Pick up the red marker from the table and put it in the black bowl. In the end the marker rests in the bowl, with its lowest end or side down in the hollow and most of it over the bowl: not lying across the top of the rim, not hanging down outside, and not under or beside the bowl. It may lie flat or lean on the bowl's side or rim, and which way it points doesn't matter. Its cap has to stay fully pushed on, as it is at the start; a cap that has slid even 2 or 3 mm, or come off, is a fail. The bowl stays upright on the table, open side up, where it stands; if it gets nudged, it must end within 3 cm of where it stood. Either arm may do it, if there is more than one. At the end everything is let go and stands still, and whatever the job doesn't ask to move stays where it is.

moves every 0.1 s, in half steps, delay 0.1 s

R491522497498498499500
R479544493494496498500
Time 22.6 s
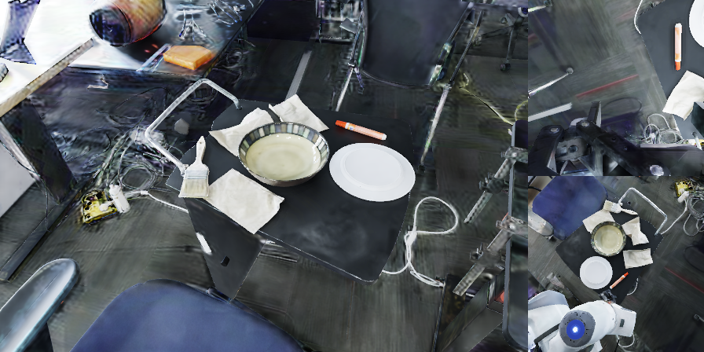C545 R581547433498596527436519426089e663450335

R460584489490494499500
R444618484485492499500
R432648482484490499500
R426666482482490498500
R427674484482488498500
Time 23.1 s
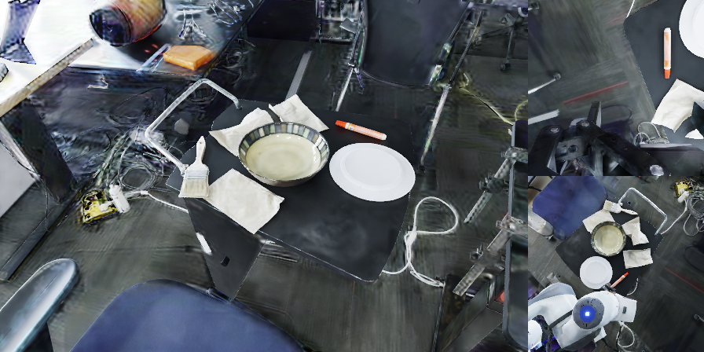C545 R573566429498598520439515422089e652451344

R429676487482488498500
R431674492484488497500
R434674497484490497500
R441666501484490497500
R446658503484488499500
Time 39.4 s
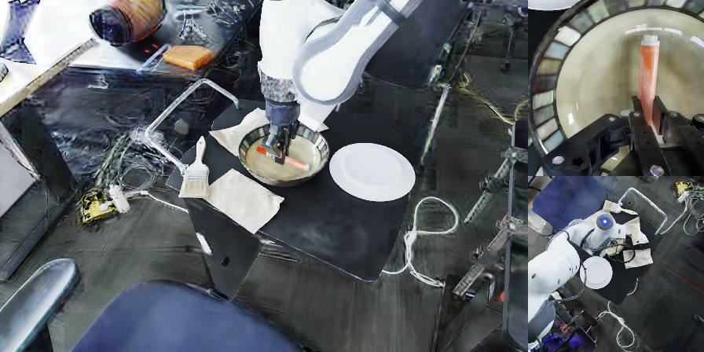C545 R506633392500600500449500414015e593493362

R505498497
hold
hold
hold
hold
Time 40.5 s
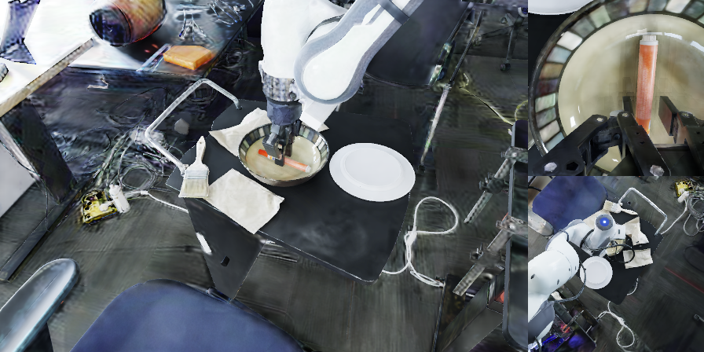C545 R507632392500600500449500414033e593492362

hold
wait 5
R500482500500500500540
R500464500500500500540
R500430500500500500540
R503402499498500499540
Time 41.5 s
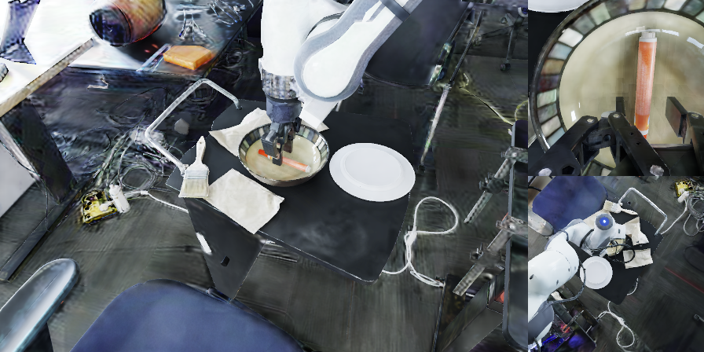C545 R506630392500600501449500414051e594491362

R507380498498500499533
R510370495497500497524
R513384492497500497514
R512402489
R510434489
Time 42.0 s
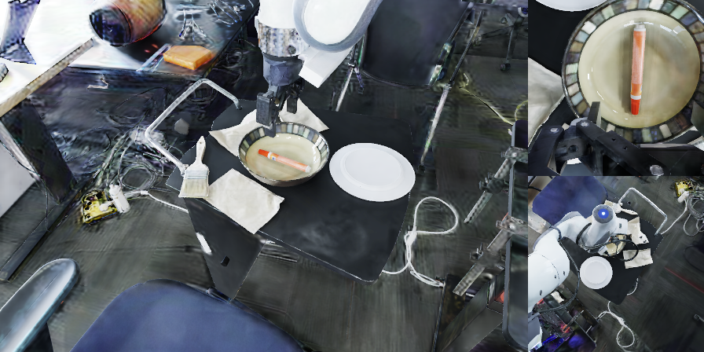C545 R506609394500600502449501414089e601481359

R510458489
R508482490
R505496491
R503502492
R501502492
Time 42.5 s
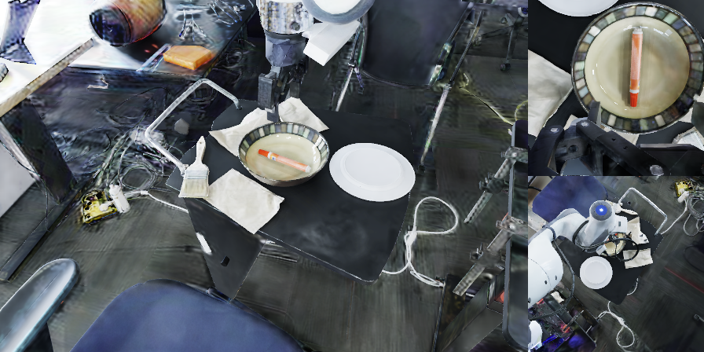C545 R507602393500600502449502414089e604476357

R498500493
R497500497
hold
hold
R496500501
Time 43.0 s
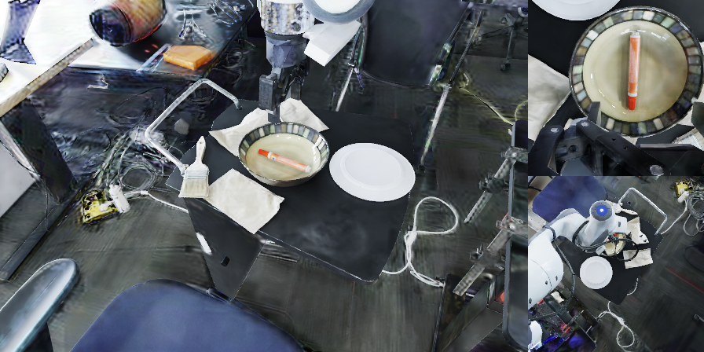C545 R508602392501600500448501414089e605476358

R496500501
R496500501
R496500501
R496500501
R496500501
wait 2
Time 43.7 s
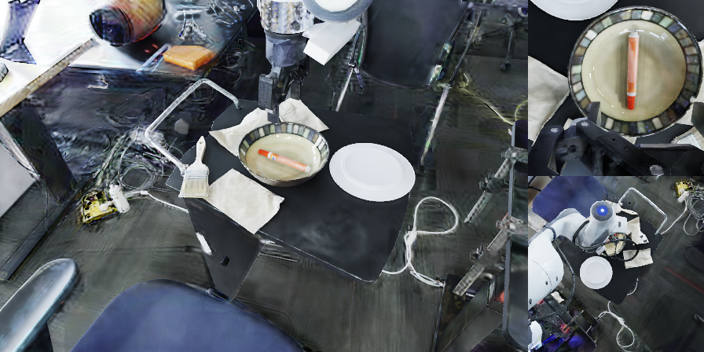C545 R507602392501600500449500414089e605476358

hold
hold
hold
hold
hold
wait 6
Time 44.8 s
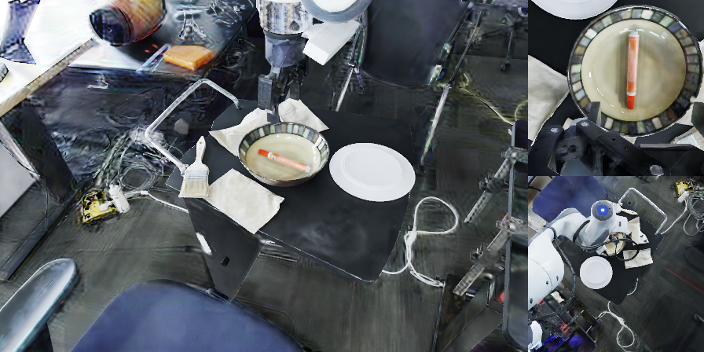C545 R507602392501600500449500414089e604476358

hold
hold
hold
hold
hold
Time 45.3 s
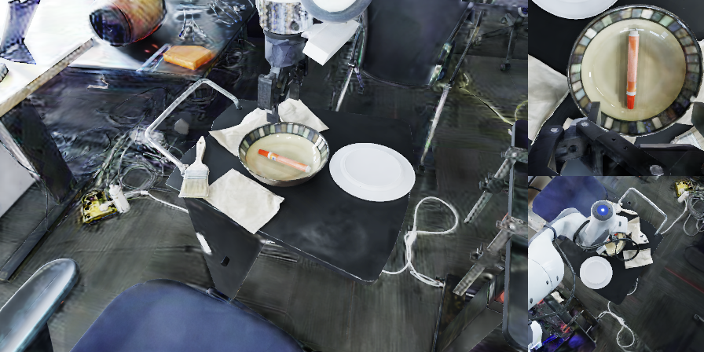C545 R507602392501600500449500414089e604476358

done
